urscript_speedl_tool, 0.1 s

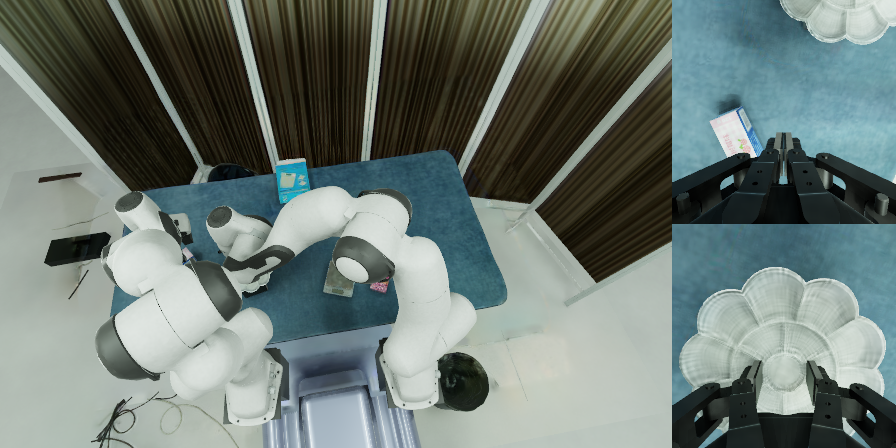R -314 1113 473, 0 100 0, 51 0 -86, 38. L -513 1041 473, 0 100 -1, 38 -1 -92, 1. Camera 1233, -1 87 50, 100 1 0

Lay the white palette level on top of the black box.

speedl(in_tool([0.007, -0.005, 0.001, 0.00, 0.00, 0.00]), a=5) # right
rq_move(255) # right
speedl(in_tool([0.000, 0.000, 0.000, 0.00, 0.00, 0.00]), a=5) # left
rq_move(255) # left
